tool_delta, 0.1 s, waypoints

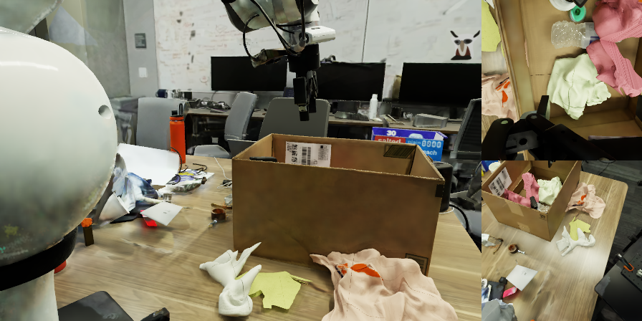R 171 107 799, 15 99 4, 39 -10 92, 87. Camera 469, 0 27 96, 100 0 0

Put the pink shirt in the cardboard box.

R507492497500505499501
